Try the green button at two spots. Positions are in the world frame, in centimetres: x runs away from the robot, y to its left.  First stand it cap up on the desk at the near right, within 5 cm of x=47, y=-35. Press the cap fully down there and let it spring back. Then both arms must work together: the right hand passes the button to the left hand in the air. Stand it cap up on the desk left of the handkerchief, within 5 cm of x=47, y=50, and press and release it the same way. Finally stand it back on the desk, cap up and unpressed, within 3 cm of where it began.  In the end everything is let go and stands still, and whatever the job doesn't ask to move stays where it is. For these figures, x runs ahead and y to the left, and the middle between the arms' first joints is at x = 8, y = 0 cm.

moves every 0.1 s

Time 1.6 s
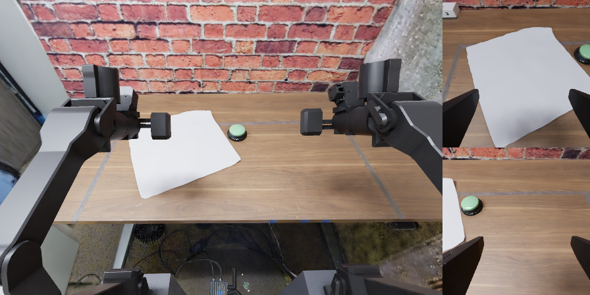C547 R567594359495563577600503504086 L445591356500566576600498501087

R496504505
R493507509
R483517520499498500500
R476522529499497500500
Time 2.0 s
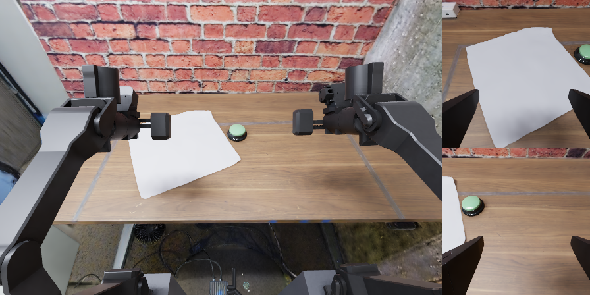C547 R563599364494564577600502505086 L445591356500566576600498501086

R468530538498497499500
R466533542498497499500
R464535544498497499500
R465534544498497499500
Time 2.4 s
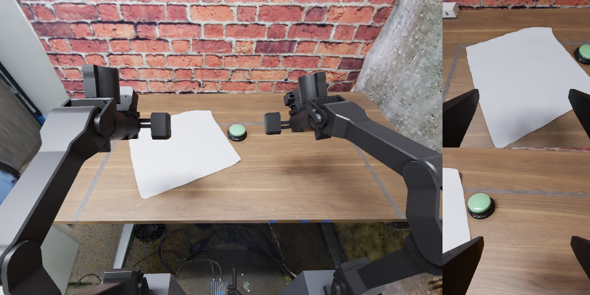C547 R549613380492567574599501510086 L445591356500566576600498501086

R464533544499497500500
R465534544499496500500
R465534545499497500500
R464533544498497499500
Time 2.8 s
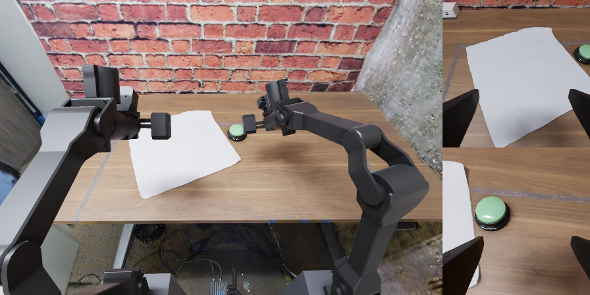C547 R534628398489569572599501515086 L445591356500566576600498501086

R464533544498497499500
R464534544498496499500
R467531540499497500500
R471528536499497500500
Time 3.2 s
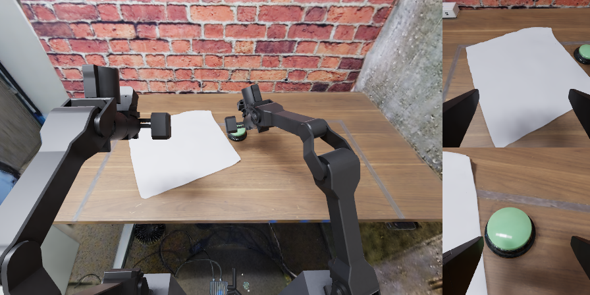C547 R520642414486571569598500519086 L445591356500566576600498501086

R479518524
R488512516
R495504508
R499500503
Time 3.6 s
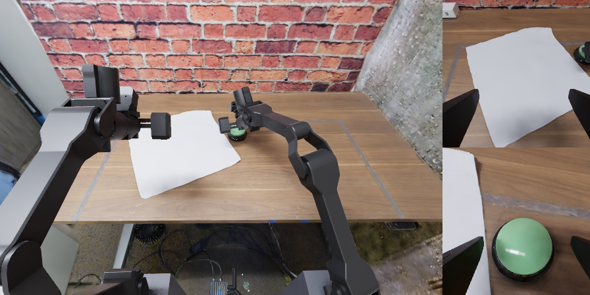C547 R515647419485572568598500521086 L445591356500565576600498501086

hold
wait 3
R499504503
R497509505
R497519505
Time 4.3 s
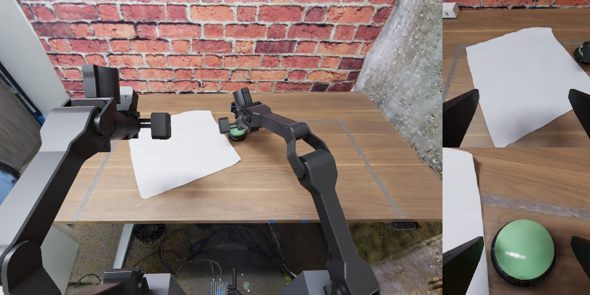C547 R515650420485571568598500521086 L445591356500566576600498501086

R498527505
R499522503
R500515500
R500505500
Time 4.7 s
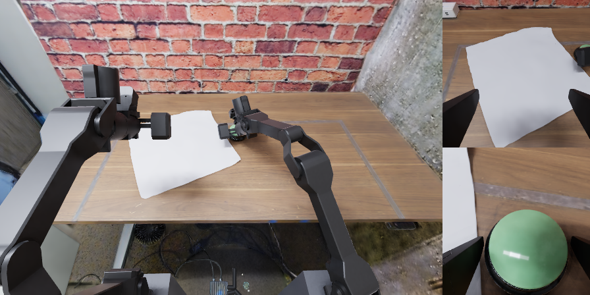C547 R515657421485571568598500521086 L445591356500566576600498501086

hold
hold
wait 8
R499501500499500500495
R500501500499500500495
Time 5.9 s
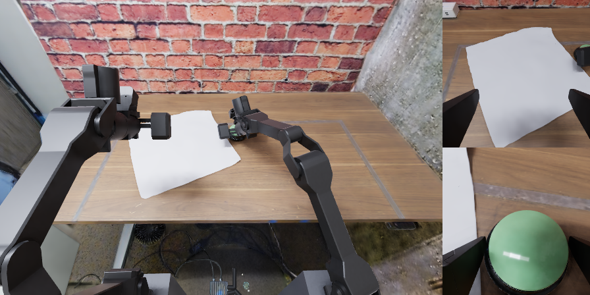C547 R515657421485572568598500521081 L445591356500566576600498501086

R500501499500499500490
R499500499500499500490
R500501500499500500490
R500499501500500500490
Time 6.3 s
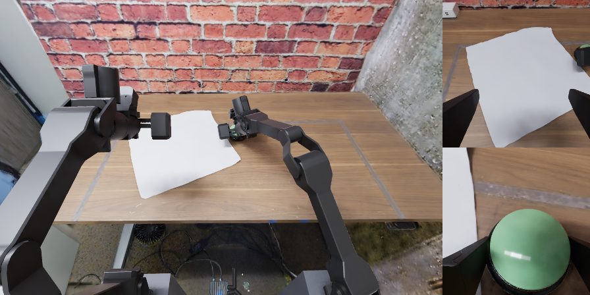C547 R515657421485572568598500521072 L445591356500566576600498501086

R500500500500500500490
R500499500500500500490
R499500500500500500495
R500500500500500500495
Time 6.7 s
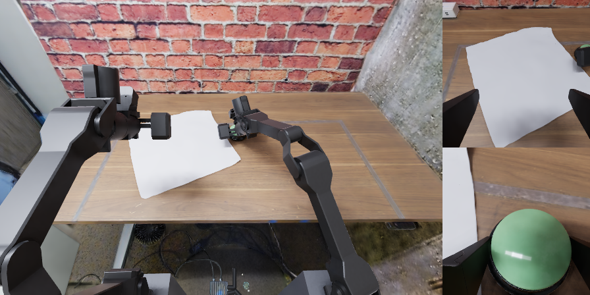C547 R515657421485572568598500521070 L445591356500566576600498501086

R501500500500500500495
R500500500500500500505
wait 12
R500493500
R501486500
R510474493500503500500
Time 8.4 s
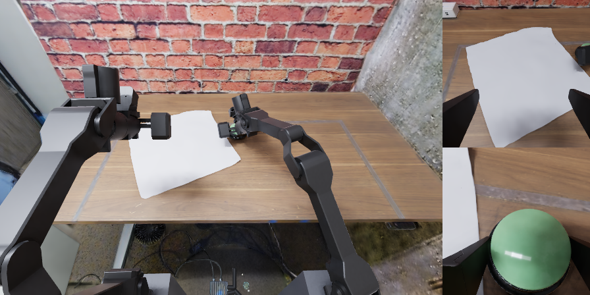C547 R515654421486572568598500521071 L445591356500566576600498501086

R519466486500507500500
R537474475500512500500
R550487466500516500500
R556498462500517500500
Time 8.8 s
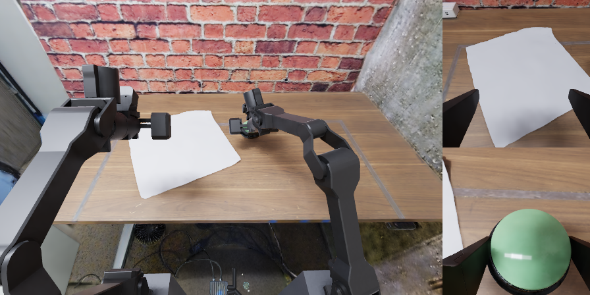C547 R530645411498572569600500504071 L445591356500566576600498501086

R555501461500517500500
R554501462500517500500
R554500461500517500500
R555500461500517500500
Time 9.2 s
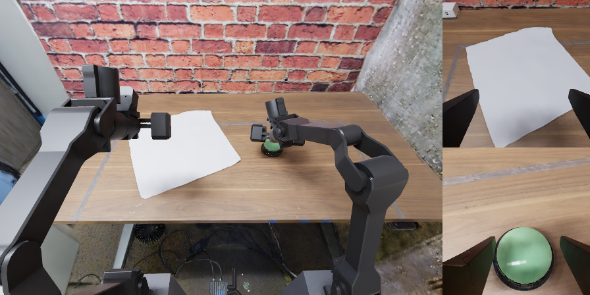C547 R552644395514572568598500480064 L445591356500566576600498501086

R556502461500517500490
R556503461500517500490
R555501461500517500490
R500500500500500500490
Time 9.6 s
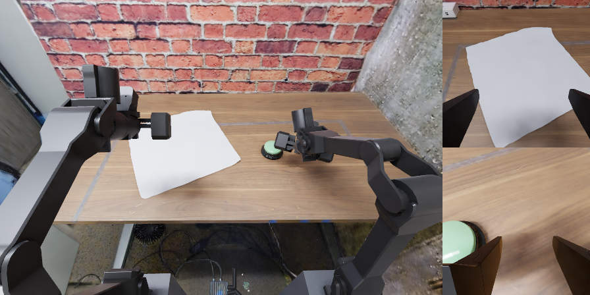C547 R572644383529571564591500460044 L445591356500566576600498501086

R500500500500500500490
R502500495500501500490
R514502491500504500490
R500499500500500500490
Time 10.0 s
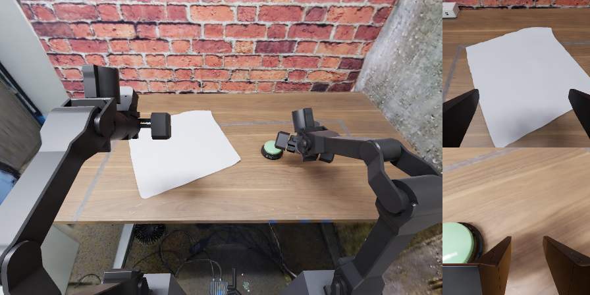C547 R572644382528571564591500460026 L445591356500566576600498501086

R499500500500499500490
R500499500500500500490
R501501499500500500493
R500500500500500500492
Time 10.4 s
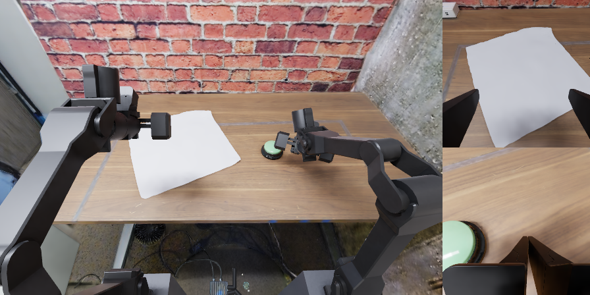C547 R572644382528571564592500460003 L445591356500566576600498501086

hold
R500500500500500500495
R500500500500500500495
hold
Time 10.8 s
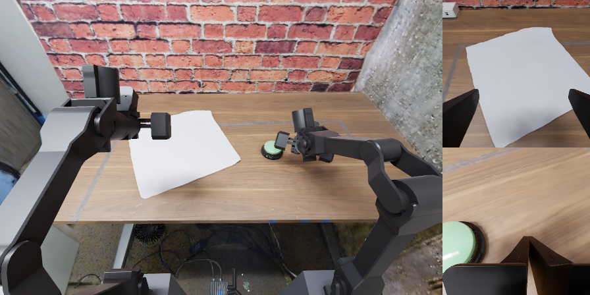C547 R572644382528571564592500460000 L445591356500566576600498501086

hold
R494501502497498501540
R489500505494497502540
R474500513488493504540
R462501519482489505540
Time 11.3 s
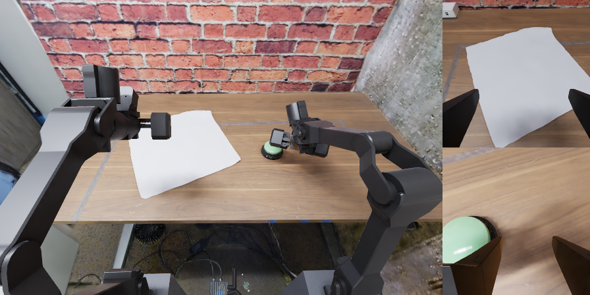C547 R565644386522579557594499466055 L445591356500566576600498501086

R455500521480487506537
R456500521480487507524
R469500515485491505500
R479500509490494503500
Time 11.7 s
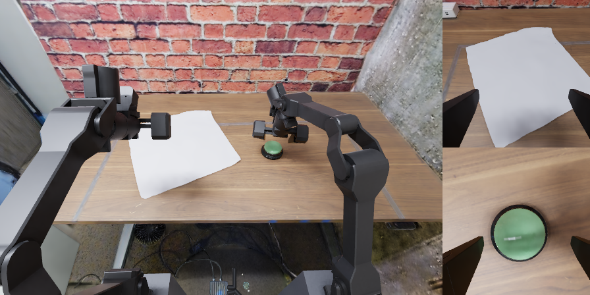C547 R550644392507592538598500481086 L445591356500566576600498501086

R492501504496498501500
R497500501
hold
hold
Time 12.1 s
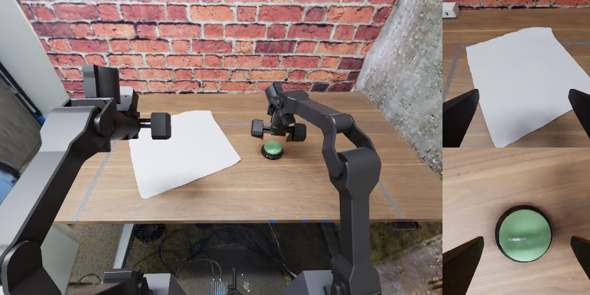C547 R549644393507593536598500482086 L445591356500566576600498501086

hold
R500506502
R501513503
R501525502
R501533502
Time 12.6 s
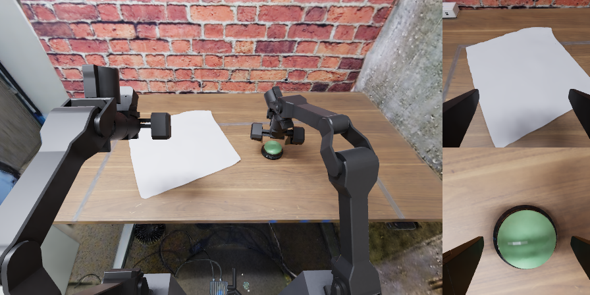C547 R549651393507593537598500482086 L445591356500566576600498501086

R501526502
R501517500
R500506500
R500503501
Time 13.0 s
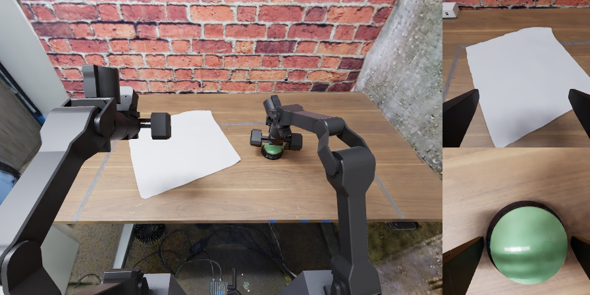C547 R549657393507593536598500482086 L445591356500566576600498501086

hold
hold
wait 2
R500500500500500500495
R500500500500500500495
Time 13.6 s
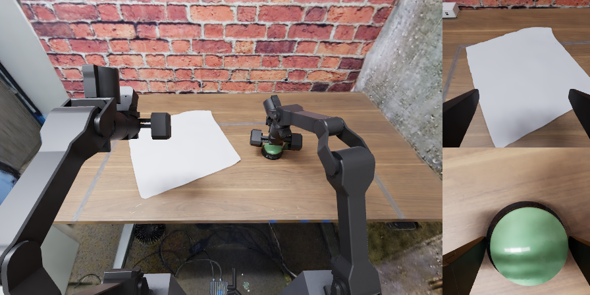C547 R549657394507593536598500482081 L445591356500566576600498501086

R499499499500500500490
R500500500500500500495
R500500500500500500490
R500499500500500500495
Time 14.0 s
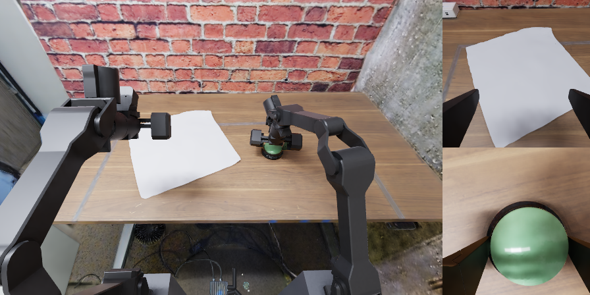C547 R549657394507593536598500482072 L445591356500566576600498501086

R500500500500500500490
R500499500500500500490
R500500500500500500495
R500501500500500500490
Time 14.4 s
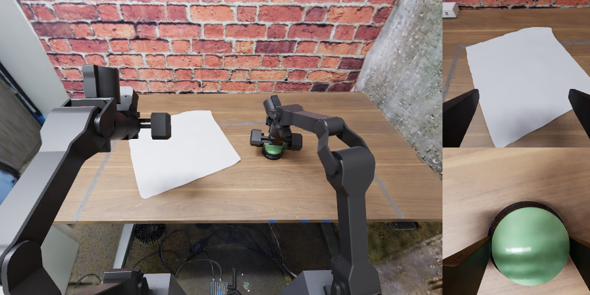C547 R549657394507593536598500482070 L445591356500566575600498501086

R500500500500499500495
R500500500500500500495
R500500500500500500495
R500499500500500500505
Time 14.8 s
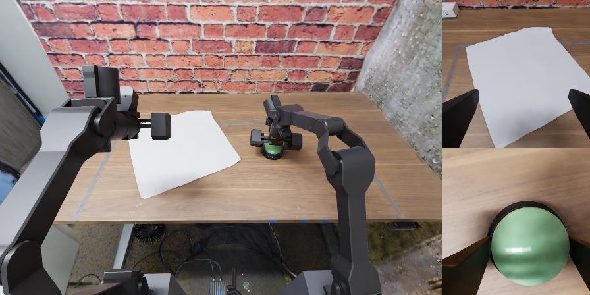C547 R549657394506593536598500482070 L445591356500566576600498501086

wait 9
R500494501
R500487500
R509474495500505500500
R517467489500510500500
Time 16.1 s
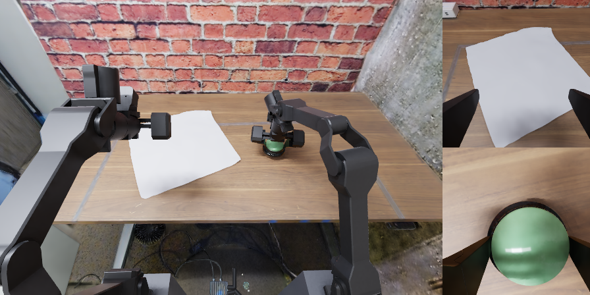C547 R551650392508593536598500479071 L445591356500566576600498501086

R535474478500516500500
R548486469500518500500
R554497464500519500500
R554499464500519500500
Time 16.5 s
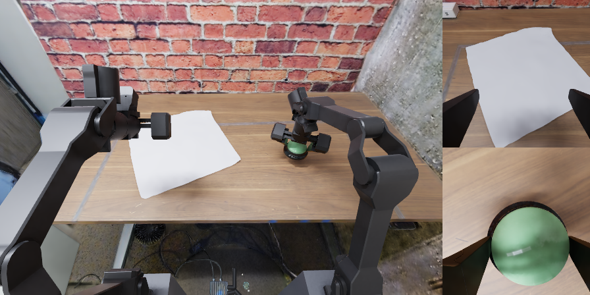C547 R570644381517593533589500455071 L445591356500565576600498501086

R553502464500519500500
R553503464500518500500
R545513470500517500500
R538524475500516500500
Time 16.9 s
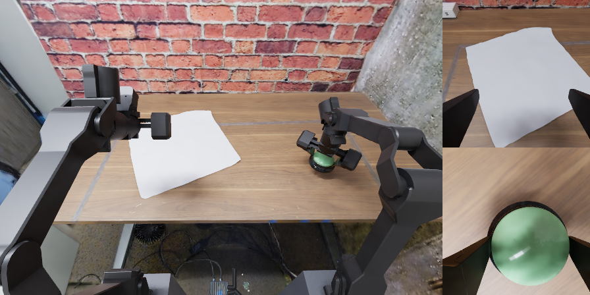C547 R589647368524593528576500434071 L445591356500566576600498501086

R521526486500509500500
R509523494500504500500
R501515499
R500513499
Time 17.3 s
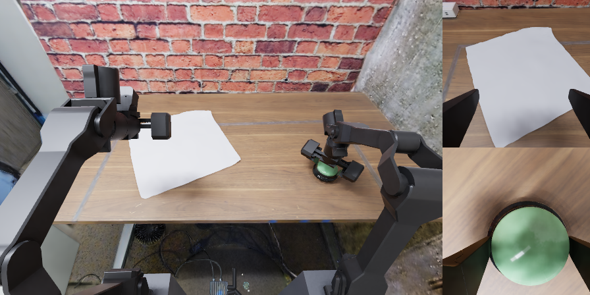C547 R593655365526593527572500430071 L445591356500566575600498501086

R500507500
R500503499
hold
hold
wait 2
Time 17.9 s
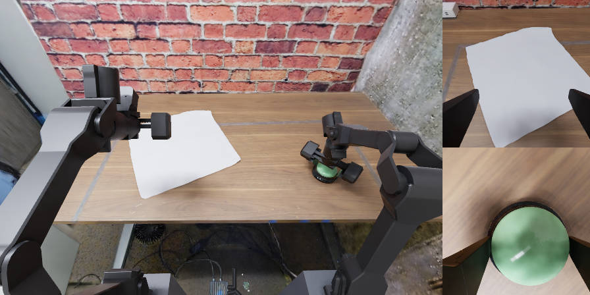C547 R593656365526593527572500430071 L445591356500566575600498501086

R500498500500500500516
R500495500500500500516
R500494500498501502510
R500497499496501504500
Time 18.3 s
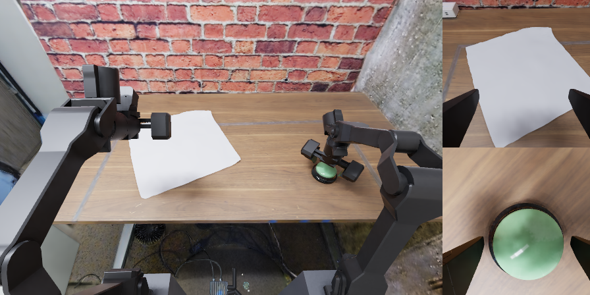C547 R593654365525594525571500430086 L445591356500566575600498501086

R500494500492503509500
R500492500488504513500
R499488499484505518500
R499487497482506522500
